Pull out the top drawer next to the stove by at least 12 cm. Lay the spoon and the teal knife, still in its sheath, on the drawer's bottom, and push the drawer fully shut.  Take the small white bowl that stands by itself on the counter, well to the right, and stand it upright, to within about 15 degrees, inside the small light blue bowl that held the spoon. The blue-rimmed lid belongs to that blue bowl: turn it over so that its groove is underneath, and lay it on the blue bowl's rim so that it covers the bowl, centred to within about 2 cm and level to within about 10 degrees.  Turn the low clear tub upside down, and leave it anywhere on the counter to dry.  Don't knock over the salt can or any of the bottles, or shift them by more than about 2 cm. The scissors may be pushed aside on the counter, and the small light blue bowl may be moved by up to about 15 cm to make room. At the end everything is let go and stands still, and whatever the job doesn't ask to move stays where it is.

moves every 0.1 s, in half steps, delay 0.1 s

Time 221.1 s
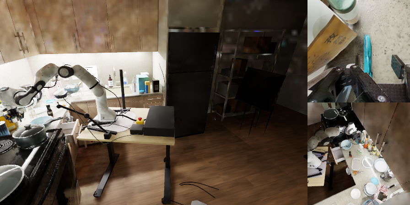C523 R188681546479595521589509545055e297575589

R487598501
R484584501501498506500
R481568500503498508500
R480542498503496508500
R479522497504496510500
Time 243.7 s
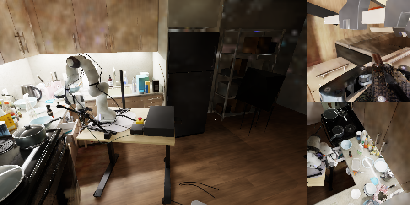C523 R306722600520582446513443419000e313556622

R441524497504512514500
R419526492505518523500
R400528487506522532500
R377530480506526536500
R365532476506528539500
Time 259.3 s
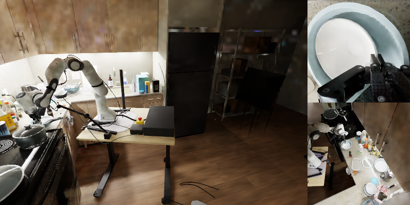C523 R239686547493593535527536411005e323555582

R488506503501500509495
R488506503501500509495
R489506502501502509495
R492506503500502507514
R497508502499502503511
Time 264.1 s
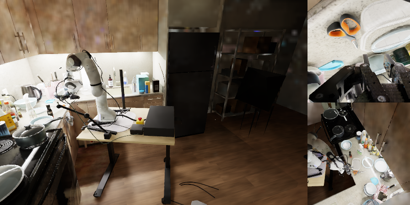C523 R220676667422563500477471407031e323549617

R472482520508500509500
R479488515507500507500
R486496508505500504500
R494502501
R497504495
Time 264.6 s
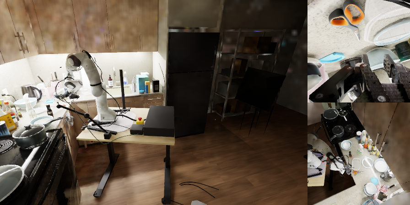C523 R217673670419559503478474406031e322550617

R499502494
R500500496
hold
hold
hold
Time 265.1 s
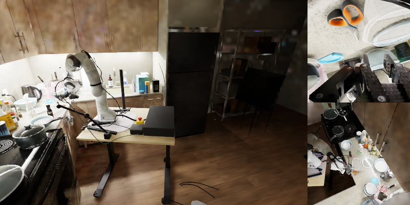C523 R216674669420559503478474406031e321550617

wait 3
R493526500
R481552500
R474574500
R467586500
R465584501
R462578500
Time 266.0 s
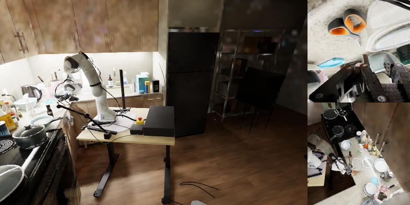C523 R214682669419559503477473406031e315554616

R471554502
R480534503
R488516503
R491506501
R494502499
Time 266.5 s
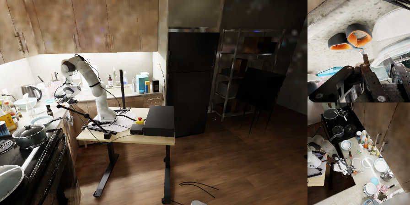C523 R210689669420560503477474406031e307560615

hold
R500504500500498500469
R502504503500498500469
R502502503500498500472
R501502502500498500482
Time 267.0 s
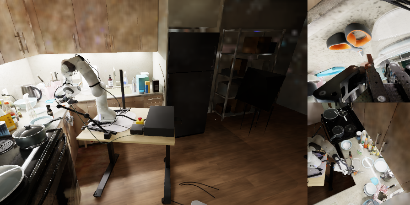C523 R210690669420559503478474406016e307560616

R501500497500498500488
R501500497499498498488
R498470504493504500488
R495438508488508503490
R497416521467522507490
R502398529446536512490
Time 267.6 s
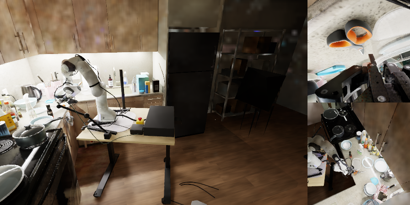C523 R209688670419558502477471407012e308560617

R509402541422552518490
R518412548405564522490
R527426559390566524490
R533436564380562528490
R535444568377560530490
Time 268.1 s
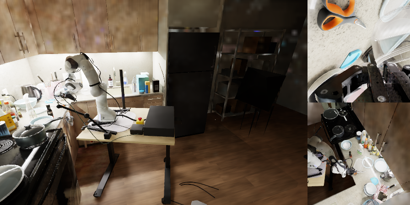C523 R209674682413550505456429445012e314555622

R536452569375558531490
R534460566373554530490
R531468561368548531490
R527478566365542530490
R525490570365536530490
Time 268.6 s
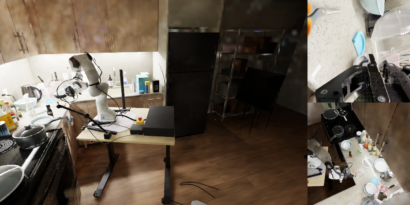C523 R214667699406535506468409526012e318555632

R521502579365534530490
R514510586365532530490
R506518577365530530490
R501522566367526529490
R496530547372520528490
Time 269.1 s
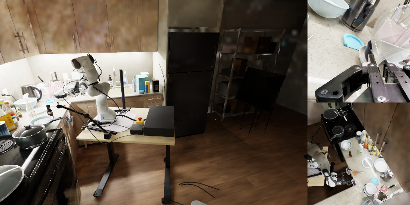C523 R220667715402519507498456590012e317561643

R492536536377516530490
R490560522409510521490
R489582516443506514490
R487592510468504508490
R484592505478502507490
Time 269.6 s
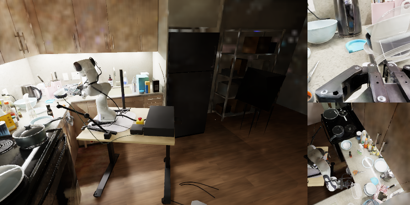C523 R221677721401511507508511599012e314570654

R486580504484500505490
R487566506489500505490e468560520
R488538507490502504490e476540510
R488516507492502503490
R492504505494502501490
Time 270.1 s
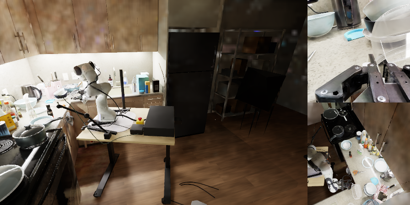C523 R220691721401509507508517598012e310581660

R494502501493500500490
R496502500493500500490
R496502500493500500490
R496502500494500499514
R497502499496500500514
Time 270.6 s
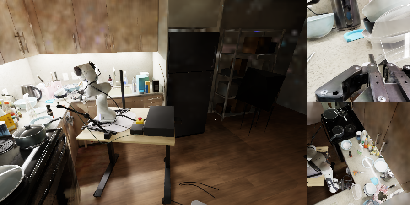C523 R220691722401508507508518598012e309582660

R497504499497500499514
R499504498497500499506
hold
hold
hold
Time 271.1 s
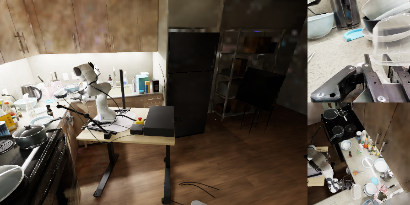C523 R219692721401509507508520598026e308582659

hold
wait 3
R507510500502500477500
R514524500505500455500
R535528499507500432500
R551520494508496422500
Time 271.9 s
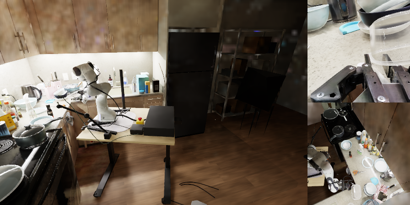C523 R221696723402520508512518598026e308581657

R574504494507496432500
R595496497506498445500
R614492495503498460500
R627490492503498470500
R616456489501498476500
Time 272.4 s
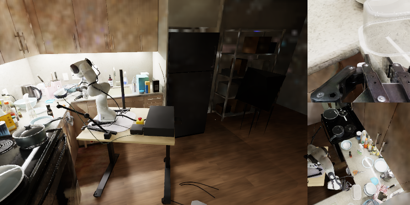C523 R232698725416553509517509598026e308571648

R599422485502498477500
R569394471505488478500
R546382457509480480500
R508392429521450485500
R479410407531424490500
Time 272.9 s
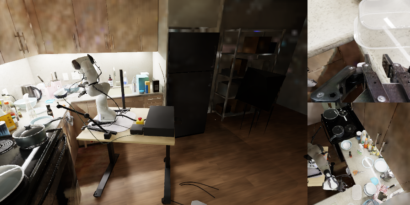C523 R244685726422562506511504599026e317561644

R455428391538406493492
R441438386545394496492
R429448386548388498490
R419456390549386500500
R415468390549386503494
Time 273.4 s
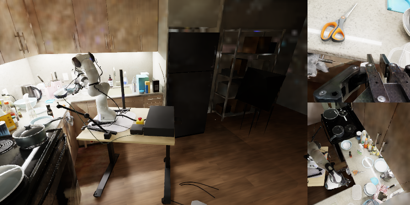C523 R232672707429566476455483587016e321556638

R411482391550388504500
R403498391548388505494
R395510389548386505500
R390516387548386505493
R386518390548384505500
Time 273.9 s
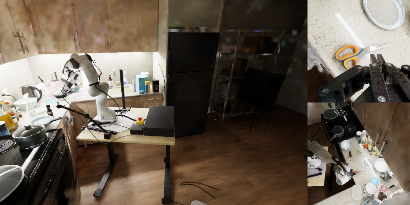C523 R213666682452574454413463532007e314559634

R389522397546384506493
R392524407546384506500
R396534416544396506500
R397542423541406505500
R400552426538412504500e420606493
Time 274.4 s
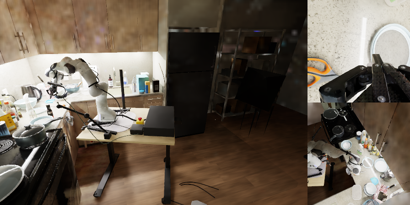C523 R193669658482586453416461461000e300570629

R400560430536416506500e422618492
R401562437535418507500
R402562441535420507500
R429544469526440505500
R453526496517462504500
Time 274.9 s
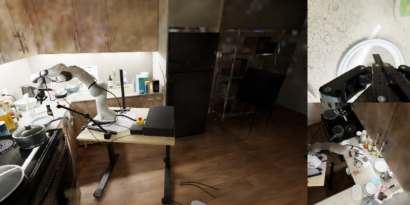C523 R176679639500594467445472421000e288587624

R475508520509478504500
R489496535505486504500
R494490536505488504500
R497490530504488502500
R498494520504492502500
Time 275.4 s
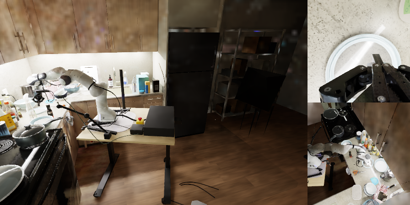C523 R172682639502596472454476415000e284596624

R497498507
R498504497
R499504494
R500502496
hold
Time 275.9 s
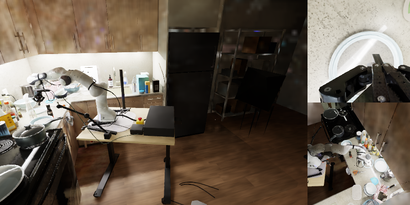C523 R172681640502596473457476413000e284597625

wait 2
R499540503
R500580504
R502602503
R507608500
R511582498
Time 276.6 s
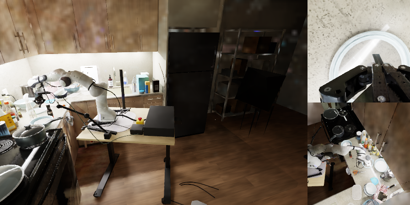C523 R172691641502596474457477413000e283600625

R514552496
R525520494
R535502492
R561494488
R586496484
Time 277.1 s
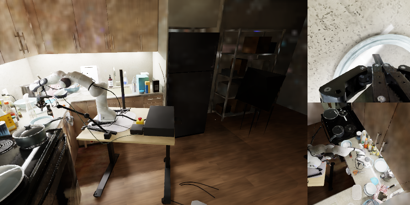C523 R173700642502597474457478412000e283601625

R611496478
R630496473493502497500
R640496471493502497500
R647496472493504497500
R650496472496504498500
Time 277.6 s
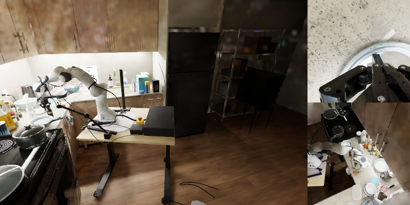C523 R186700641502597474459477412000e288586622

R651496474497506499500
R651496477500508500500
R649496482504512502500
R651496488507512503500
R651496493507514503500
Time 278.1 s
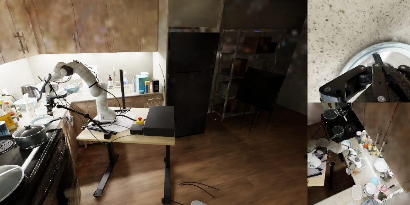C523 R204700639501597476458479412000e297571619

R650496498507514503500
R650496503507514503500
R649496508509514504500
R647496509509516504500
R640496509508516505500
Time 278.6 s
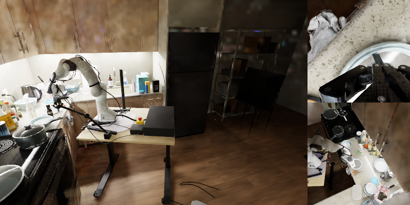C523 R224700640497599483453484413000e308560616

R636494507507514503500
R625494507507514503500
R617494507508514505500
R589494503505512504500
R567494498501510502500
